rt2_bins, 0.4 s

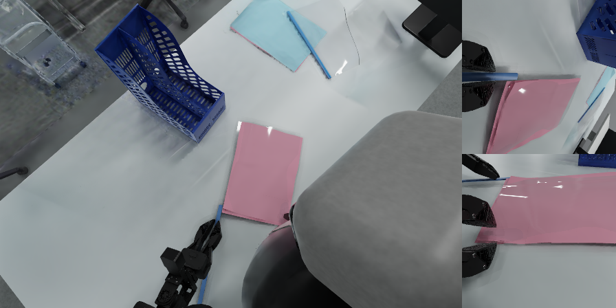R 68 -51 19, 41 57 -71, -41 -58 -71, 22. L 147 170 26, 52 -67 -53, -57 -74 36, 12. Camera 158 112 860, 20 -9 -98, -41 -91 0

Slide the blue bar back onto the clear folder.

0 128 128 128 128 128 128 193 129 129 128 106 146 127 255
